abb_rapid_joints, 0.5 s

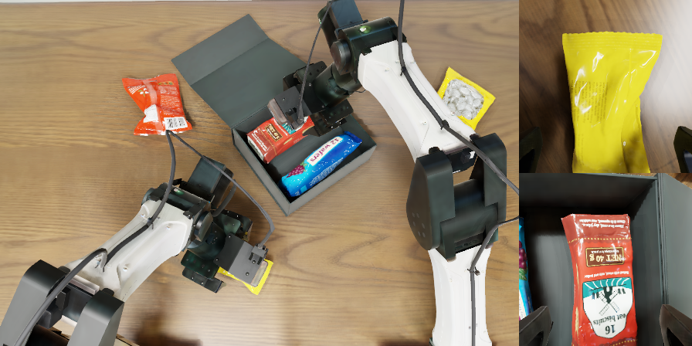R joints 19 132 115 -65 -28 -104, 432 -21 112, -3 48 -88, 82 52 25, 68. L joints -26 90 43 -42 22 92, 186 95 46, -14 -34 -93, -90 44 -2, 82. Camera 37 30 917, 33 2 -94, 0 -100 -2
T_ROB_R: MoveAbsJ [19.0,131.8,115.2,-65.0,-28.0,-104.1], vmax, fine, tool0;
T_ROB_R: g_MoveTo 68.1;
T_ROB_L: MoveAbsJ [-26.0,89.8,43.0,-42.3,21.8,92.2], vmax, fine, tool0;
T_ROB_L: g_MoveTo 81.5;

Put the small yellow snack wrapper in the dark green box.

T_ROB_R: MoveAbsJ [-1.2,126.7,103.0,-63.2,-41.3,-92.6], vmax, fine, tool0;
T_ROB_R: g_MoveTo 57.0;
T_ROB_L: MoveAbsJ [-26.6,95.9,41.5,-36.5,22.4,91.4], vmax, fine, tool0;
T_ROB_L: g_MoveTo 76.3;
